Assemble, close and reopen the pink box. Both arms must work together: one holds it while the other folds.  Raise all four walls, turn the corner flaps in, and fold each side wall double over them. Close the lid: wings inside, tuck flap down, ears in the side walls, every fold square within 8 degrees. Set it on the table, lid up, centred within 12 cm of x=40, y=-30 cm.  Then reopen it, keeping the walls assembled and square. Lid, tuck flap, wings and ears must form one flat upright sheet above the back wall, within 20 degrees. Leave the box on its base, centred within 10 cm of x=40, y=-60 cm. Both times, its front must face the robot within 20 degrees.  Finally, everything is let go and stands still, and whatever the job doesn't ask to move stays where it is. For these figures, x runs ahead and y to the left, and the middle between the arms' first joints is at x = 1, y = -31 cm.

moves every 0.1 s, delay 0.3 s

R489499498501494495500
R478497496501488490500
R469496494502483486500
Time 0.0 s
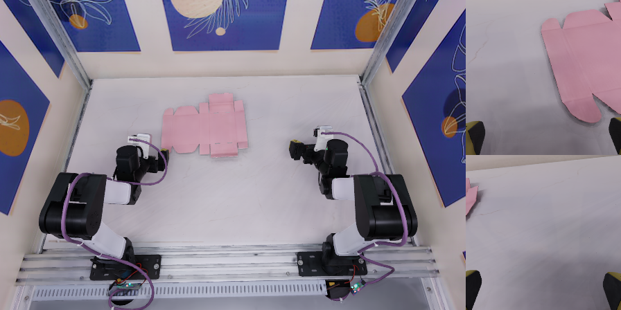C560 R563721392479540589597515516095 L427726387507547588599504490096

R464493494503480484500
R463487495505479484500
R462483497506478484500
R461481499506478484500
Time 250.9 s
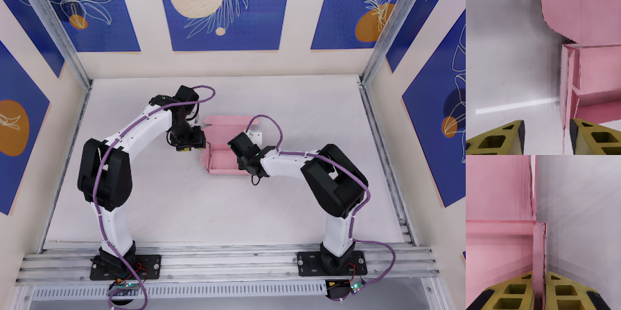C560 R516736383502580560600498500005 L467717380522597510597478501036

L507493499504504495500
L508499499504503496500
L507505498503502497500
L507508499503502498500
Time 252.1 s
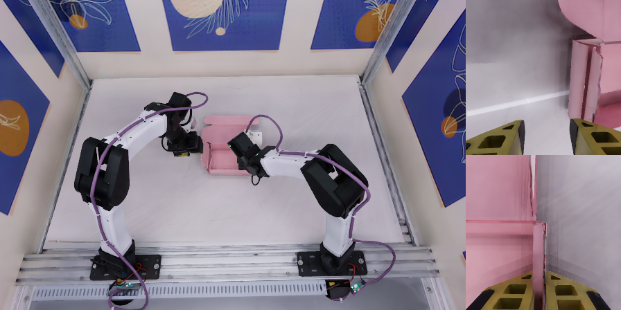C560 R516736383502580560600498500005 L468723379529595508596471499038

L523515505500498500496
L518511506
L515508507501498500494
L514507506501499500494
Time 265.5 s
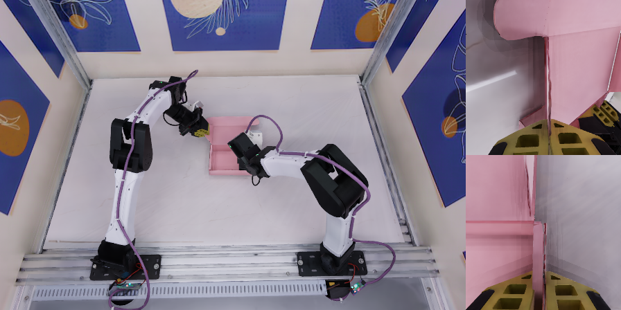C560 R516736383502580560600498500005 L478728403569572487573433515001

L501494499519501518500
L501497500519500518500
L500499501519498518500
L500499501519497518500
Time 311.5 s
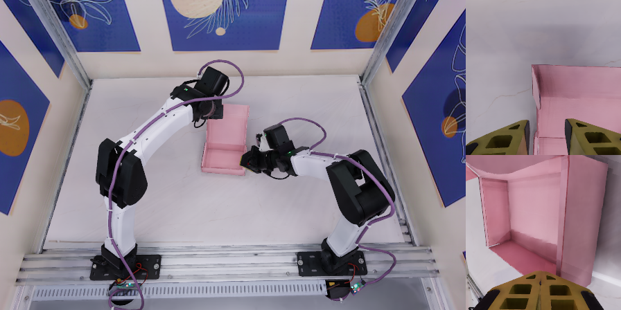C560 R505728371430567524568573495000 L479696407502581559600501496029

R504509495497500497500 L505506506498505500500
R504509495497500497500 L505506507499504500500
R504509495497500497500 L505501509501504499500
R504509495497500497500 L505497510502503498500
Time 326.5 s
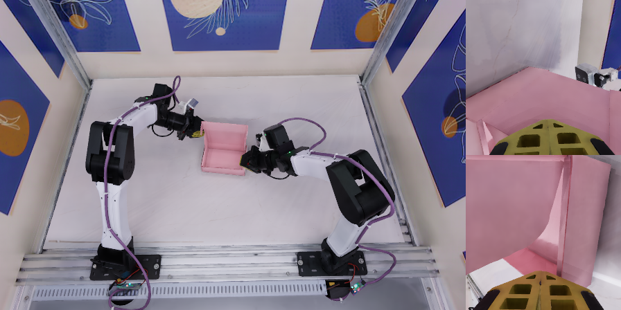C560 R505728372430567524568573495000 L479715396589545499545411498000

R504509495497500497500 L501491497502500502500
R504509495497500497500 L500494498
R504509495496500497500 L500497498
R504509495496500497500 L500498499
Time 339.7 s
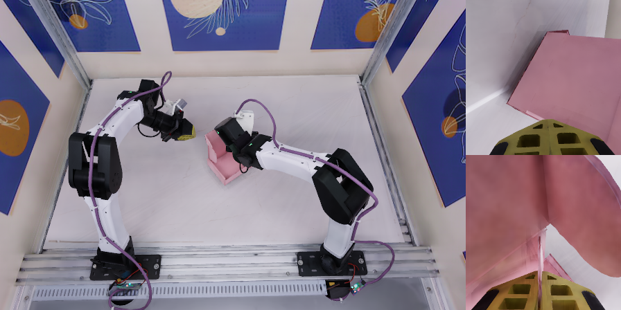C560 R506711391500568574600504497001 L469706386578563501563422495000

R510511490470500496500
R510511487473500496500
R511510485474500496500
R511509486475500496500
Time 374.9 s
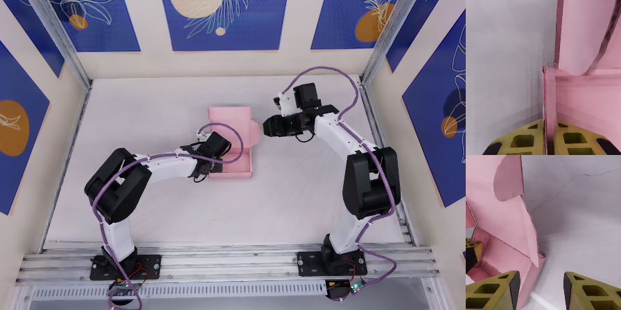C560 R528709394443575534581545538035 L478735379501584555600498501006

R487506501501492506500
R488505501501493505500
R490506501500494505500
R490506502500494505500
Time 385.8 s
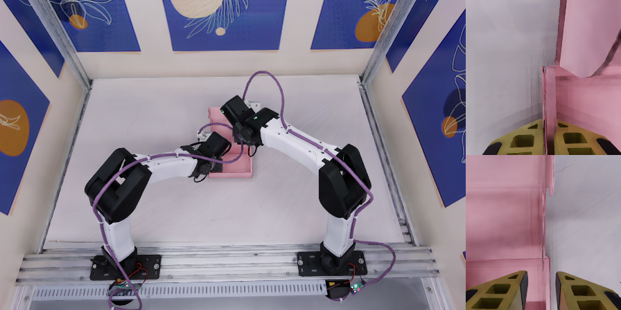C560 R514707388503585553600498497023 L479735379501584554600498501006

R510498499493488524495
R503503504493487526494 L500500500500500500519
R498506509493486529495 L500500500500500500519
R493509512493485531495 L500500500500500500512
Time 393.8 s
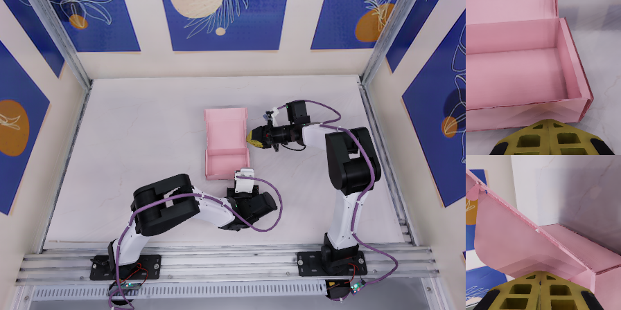C560 R510718390408538508538593496000 L507735362499542591600503500000

R499487496503499499500
R498486495503499499500
R498487496
R499492498
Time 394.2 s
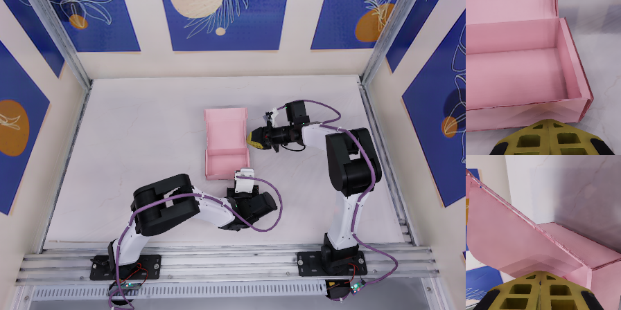C560 R511719389409541508541591496000 L507735362499542591600503500000

R500498499
hold
hold
hold
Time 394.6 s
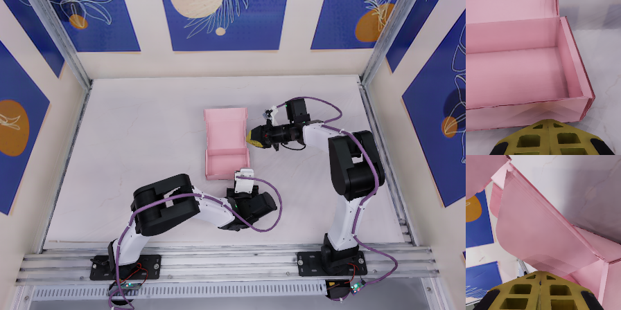C560 R510715388409541508541591499000 L507735362499543590600503500000

hold
R514494500 L497493495500497499500
R527488498 L494487489501494499500
R528486498 L493485489502494499500
R520482500503501495507 L487475493504495499508
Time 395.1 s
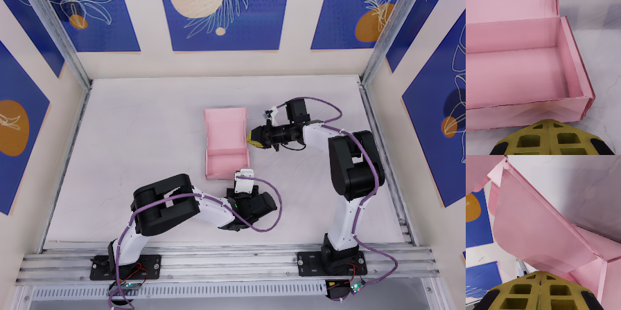C560 R510715387409541508541591499000 L507735362499543590600503500000

R507480500505500488507 L481466497505496499508
R500480501506500482508 L473462499506497499510
R499483502506501477506 L468464500506497501505
R501489502505502477507 L464476509507498502513
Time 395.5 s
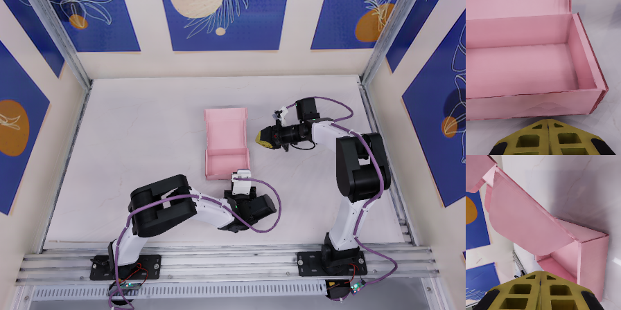C560 R518715387412546510546589496001 L504733360496544590600502503003

R505494502504504477505 L462485520508498502511
R507496502503504480500 L467490524507498502506
R507494503504504478505 L485488518506499500500
R506490504505504477500 L503485510506501497500
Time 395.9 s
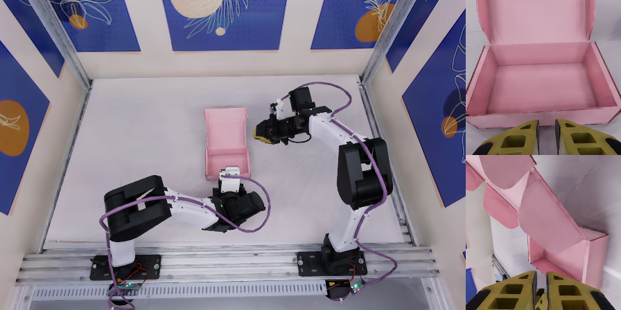C560 R516709387422561513562578503010 L494725360496541591600501504018

R505487505506505475506 L508490505504502496500
R506487505507505474500 L506497503503501497500
R504490506507506473500 L504502502502501498500
R501494507506507472500 L503505502
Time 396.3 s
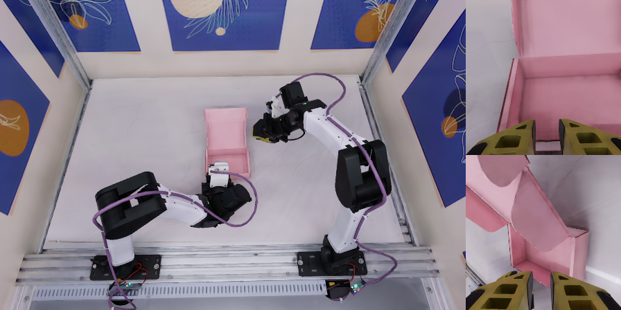C560 R517709387437576516577563504016 L487725364493537593600504506020

R497498509505508471500 L502510501
R496505510504509471500 L502513501
R503513509501509477500 L502512501
R507516507500510478505 L502508501
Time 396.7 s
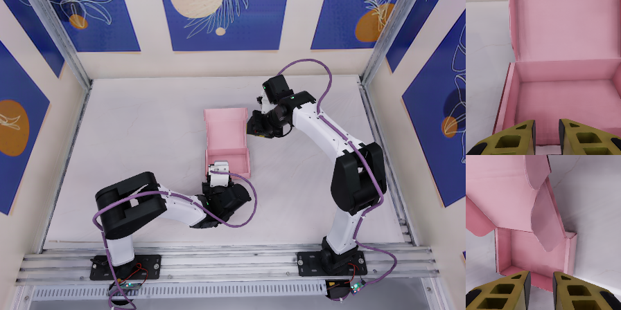C560 R514704387457587524590542509019 L488725365494535593600502506020

R507512508501510480505 L502505501
R503508511503509481500 L502505501
R501507507502507486500 L501506501
R502508507502507486500 L501506501
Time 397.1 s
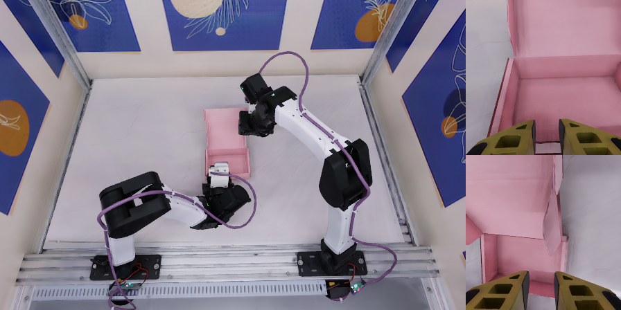C560 R511704388477593528597522508022 L488726365494535593600501505020

R503508508502508485500 L501505500
R500508509503508483500 L500503500
R499508507502507484500
R504509505501507487500
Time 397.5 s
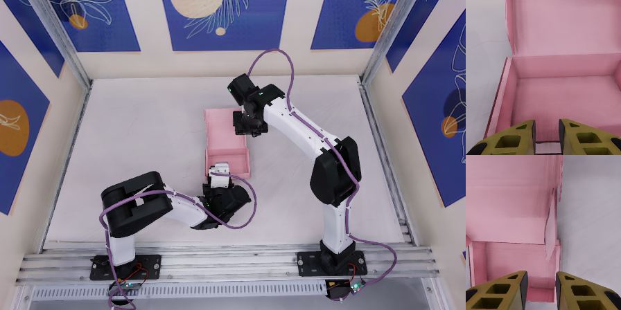C560 R509704389489594531599509506023 L488727365494535593600502505020

R508508505500507491500
R510508504500506493500
R507507505500505495500
R505508506501505496500
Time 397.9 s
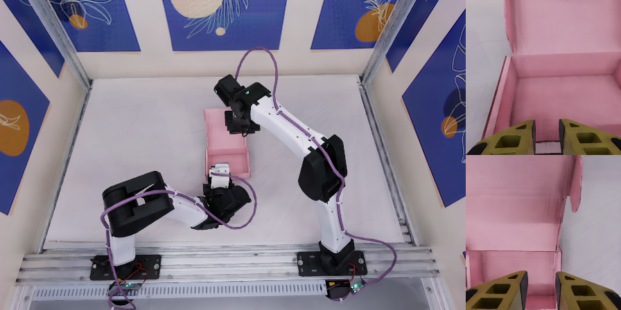C560 R506704390499594534600499505023 L488727365495535594600502505020

R504507506501505496500
R503507505500504497500
R502504504500503498500
R502501501
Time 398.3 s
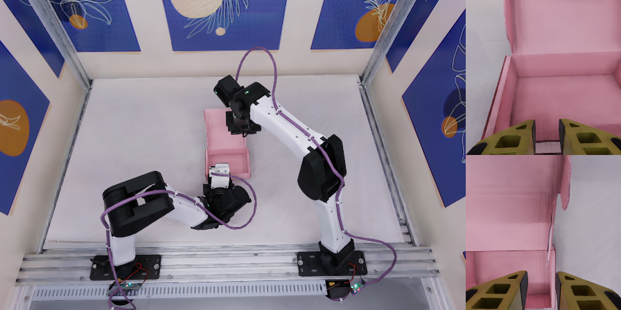C560 R508704390502594534600496503023 L488728365495535594600502505020

hold
hold
hold
hold
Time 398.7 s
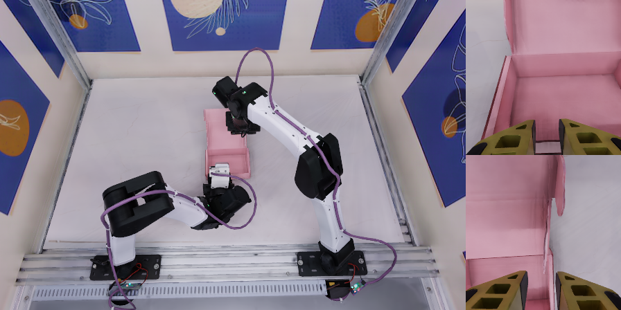C560 R508706391506594534600494500023 L488728365495535594600502505020

R500506502 L500502500
R501514505500498501500 L500504500
R502520506 L500505500
R501523506 L499506500
R500518509500497503500 L499507500
R498511510501497504500 L499507499
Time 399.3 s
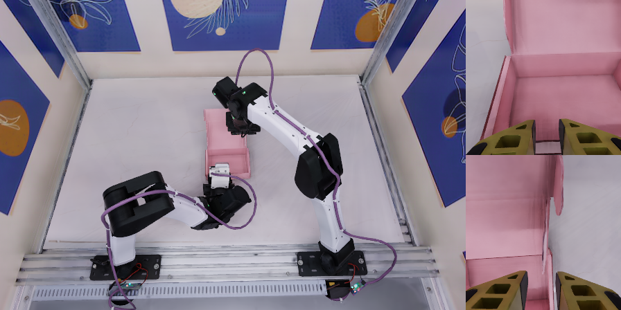C560 R509708391507594533600493500023 L488728365495535594600501505020

R497511508501497504500 L499507499
R496512506500497504500 L499507499
R495514505500496503500 L499507499
R496514506500496504500 L499506498
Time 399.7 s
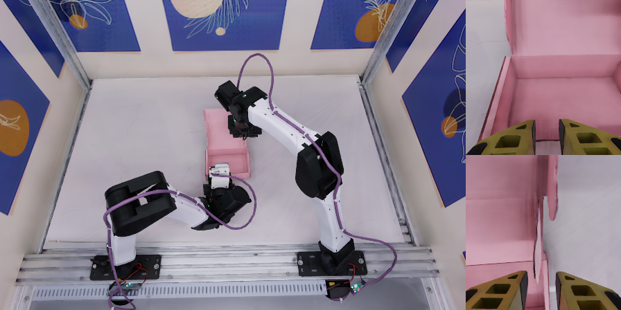C560 R510712392508594533600492499023 L488728365494533594600500506020

R496516506499496504500 L499507498
R496514505499497504500 L499507498
R495510504499497504500 L499506498
R495510503499497503500 L499506498
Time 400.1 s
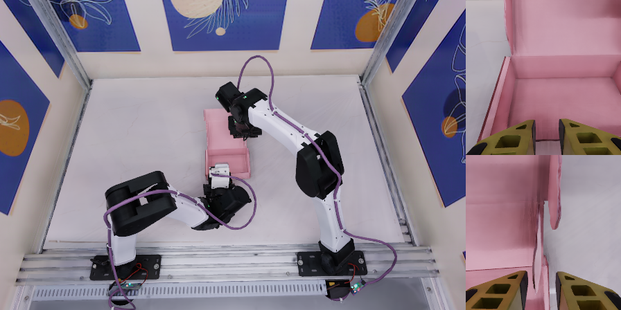C560 R511714393507594533600492500023 L488728365494533594600500506020

R495510502499497503500 L499506498
R495510502499497503500 L499506498
R495510502499497503500 L499506498
R496508501499497502500 L499505499
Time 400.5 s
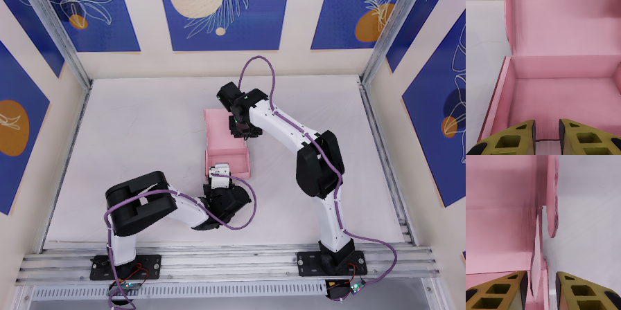C560 R511714394506594533600493500023 L488728365494533594600500506020

R497505501 L499505499
R498503501 L499504499
R499502500 L499504499
L499504499
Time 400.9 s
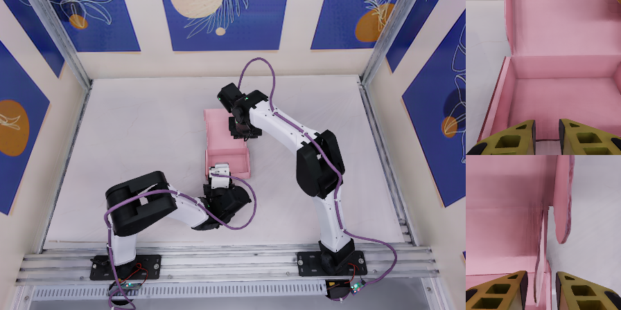C560 R510716394504594533600495502023 L488728365494533594600500506020

R501502499 L499504499
R501502499 L499504499
L499504499
L499504499
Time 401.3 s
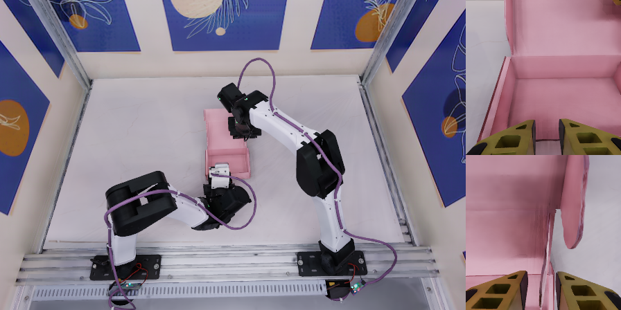C560 R509716394503594533600496503023 L488728365494533594600500506020

L499504499
L499504499
R501499501500501500495 L499504499
R502499501500501500495 L499504499
R503499502499500500494 L499504499
R503499502499500501494 L499504499
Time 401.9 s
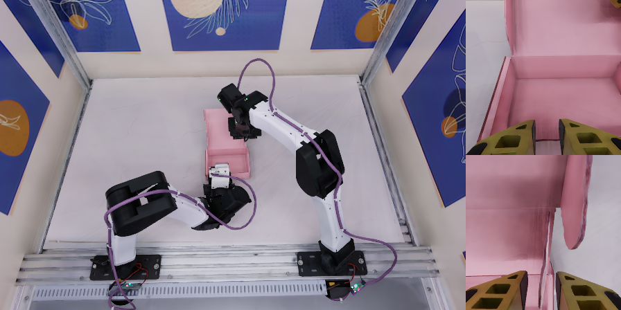C560 R509717394503594533600496503022 L488728365494533594600500506020

R502499501499500501494 L499504499
R500498500500499501494 L499504499
R498498499500499500495 L499504499
R498497499 L499504499
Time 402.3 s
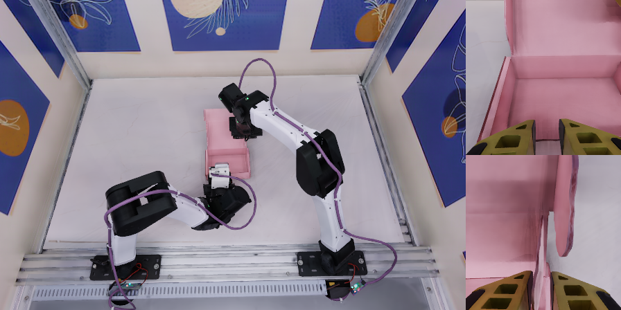C560 R510717395503595532600496503014 L488728365494533594600500506020

R498497499 L499504499
R498497499 L499504499
R498497500 L499504499
R499497500 L499504499
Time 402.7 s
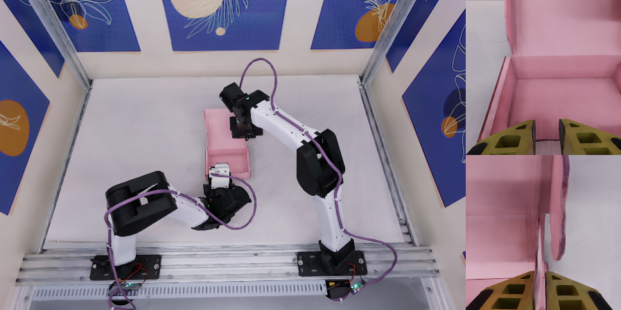C560 R511718395503595532600496502007 L488728365494533594600500506020

R499498500 L499504499
R499498500 L499504499
R500498500 L499504499
R500498501 L499504499
R500498500 L499504499
L499504499
L499504499
L499504499
R500500500500500500495 L499504499
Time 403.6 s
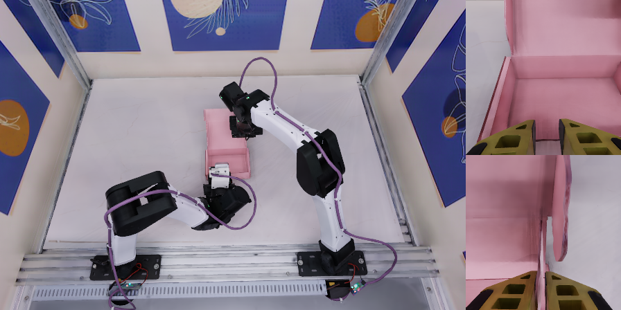C560 R510717395503594533600496503007 L488728365494533594600500506020

R500500500500500500495 L499504499
L499504499
L499504499
L499504499
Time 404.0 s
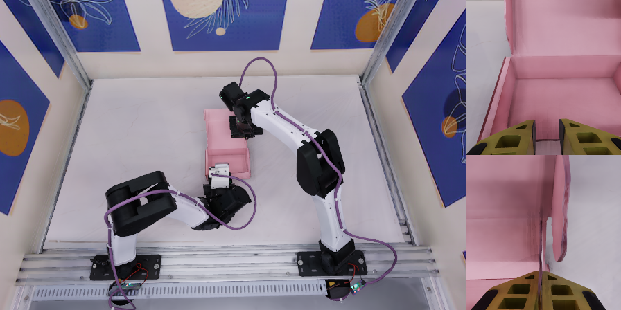C560 R510717395503594533600496503001 L488728365494533594600500506020

R500499497506500501500 L499504499
R500498494512500501500 L499504499
R502498491517500501500 L499504499
R501498491520501500500 L499504499
R500498495516501500500 L499504499
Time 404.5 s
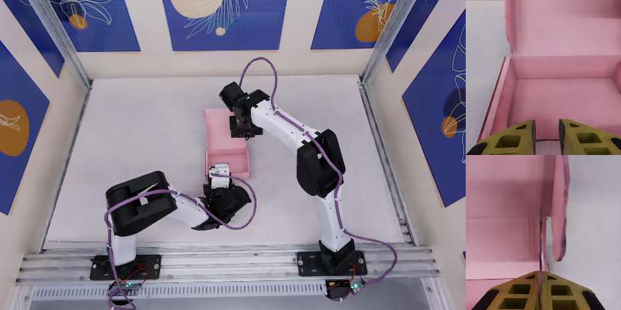C560 R510717395502594534600497503001 L488728365494533594600500506020

R501499495516502500500 L499504499
R501500493516501500500 L499504499
R502500494515501500500 L499504499
R502501494515502500500 L499504499
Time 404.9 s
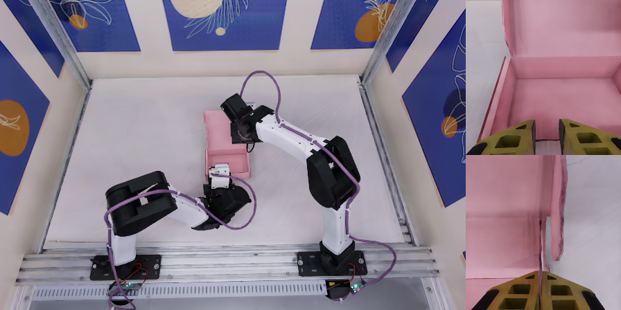C560 R511716393500587549600498503001 L488728365494533594600500506020

R502501493516502500500 L499504499
R502502493515501500500 L499504499
R502502495510501500500 L499504499
R502502497506501499500 L499504499
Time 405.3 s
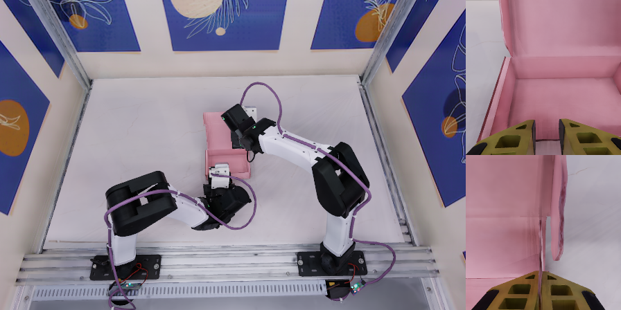C560 R511715391500580560600498503001 L488728365494533594600500506020

R502503498503501499500 L499504499
R502503497 L499504499
R502503497 L499504499
R502503497 L499504499
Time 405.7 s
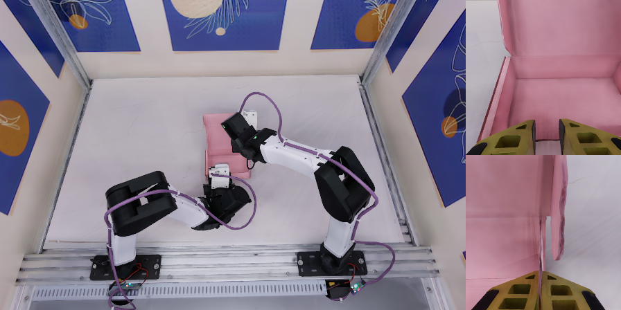C560 R511715390500574567600498502001 L488728365494533594600500506020

R502503496 L499504499
R502502496 L499504499
R502503496 L499504499
R502503496 L499504499
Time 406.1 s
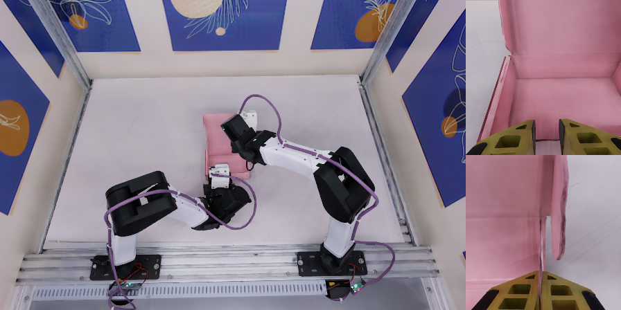C560 R511715390501572569600498501001 L488728365494533594600500506020

R502502496 L499504499
R502503497 L499504499
R502502497 L499504499
R502502497498500500524 L499504499
R501502498499500500524 L499504499
R500499500500500501515 L499504499
R495491506503500503500 L499504499
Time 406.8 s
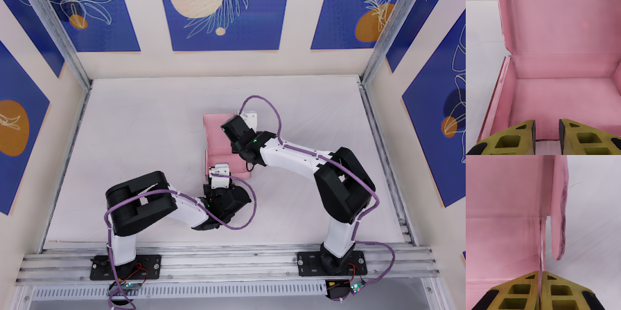C560 R511716390501572569600497501005 L488728365494533594600500506020

R494489507504500503500 L499504499
R494489507504500503500 L499504499
R495489507504500503500 L499504499
R495489507504500503500 L499504499
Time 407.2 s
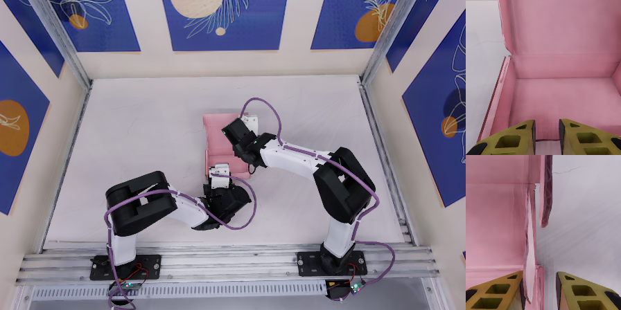C560 R513719387503575566600495502023 L488728365494533594600500506020

R495473491504500503500 L499504499
R495457475504500503500 L499504499
R497460476503501502500 L499504499
R503474484 L499504499
R511494495499505497500 L499504499
R514507497498505495500 L499504499
R514506499498504495500 L499504499
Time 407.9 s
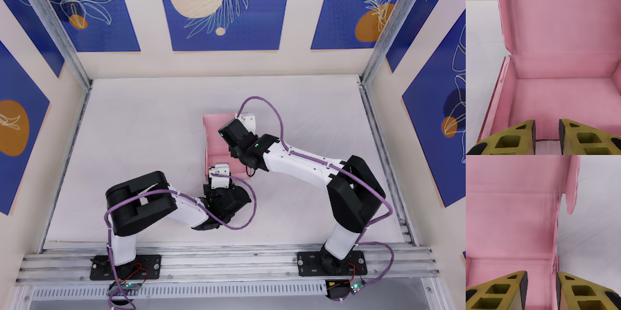C560 R508707382495572569600501506023 L488728365494533594600500506020

R513505500499504495500 L499504499
R510505500499503496500 L499504499
R507504500499502497500 L499504499
R505503501 L499504499
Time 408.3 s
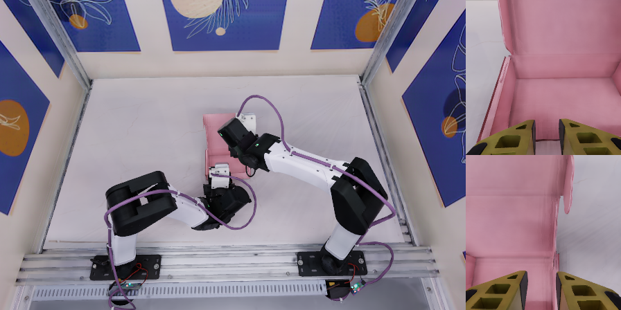C560 R508706381497572569600500505023 L488728365494533594600500506020

R503503501 L499504499
R501502501 L499504499
R499502501 L499504499
R499502500 L499504499
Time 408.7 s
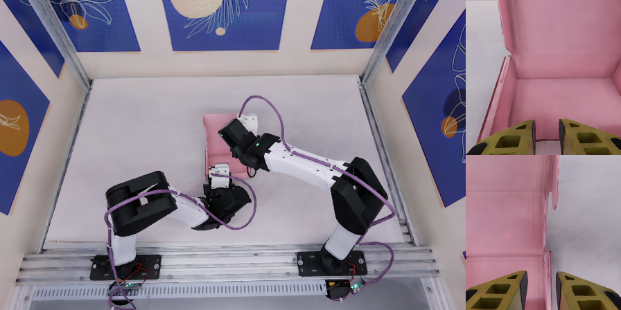C560 R510707381500573569600497503023 L488728365494533594600500506020

R499502500 L499504499
R499502500 L499504499
R499502500 L499504499
R499502500 L499504499
L499504499
L499504499
L499504499
L499504499
R507499500497498506500 L499504499
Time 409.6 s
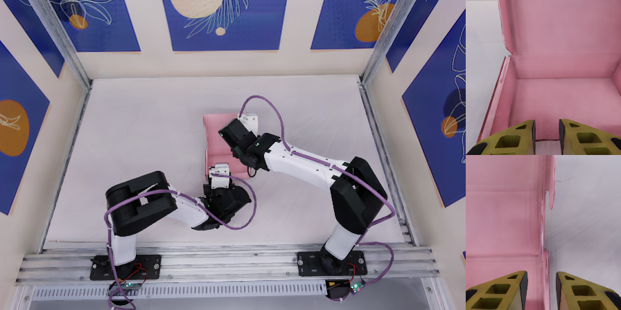C560 R511707381501573568600497502023 L488728365494533594600500506020

R514497499494496512500 L499504499
R519496498492493517495 L499504499
R517490495492490521495 L499504499
R510485494493488524494 L499504499
R505485494493486525495 L499504499
R499491497493485525494 L499504499
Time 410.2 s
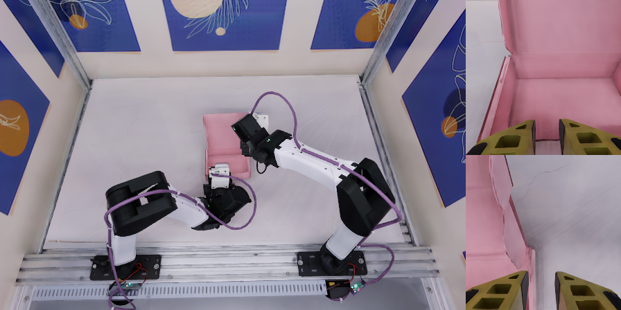C560 R519709382497578563600504500021 L488728365494533594600500506020

R493495501493484526495 L499504499
R489497504494484526495 L499504499
R487496506494484526500 L499504499
R486499507494484526500 L499504499
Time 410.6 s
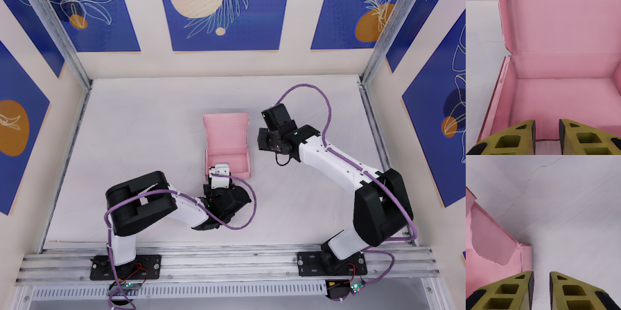C560 R527708383479581555597524501013 L488728365494533594600500506020

R486501507493483526500 L499504499
R485496509494483527500 L499504499
R485489511496484528500 L499504499
R485484514498484528495 L499504499
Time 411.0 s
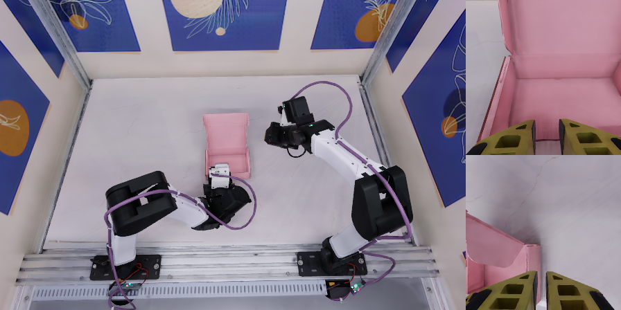C560 R529710386459580544590545503008 L488728365494533594600500506020

R486482513499484528495 L499504499
R481485515498485528500 L499504499
R475488515498485527500 L499504499
R470490516497485527500 L499504499
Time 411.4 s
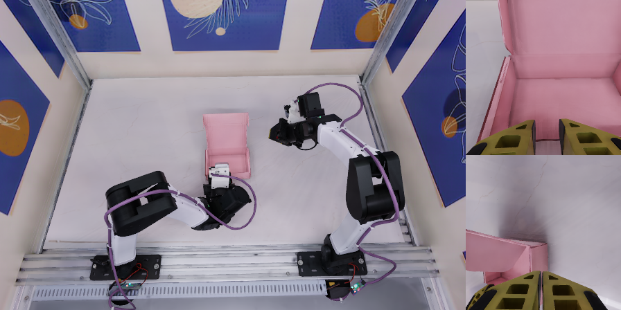C560 R531714390440573532578563501001 L488728365494533594600500506020

R470489517498486527500 L499504499
R473488519498488528500 L499504499
R475487519497489528500 L499504499
R475488519496489528500 L499504499
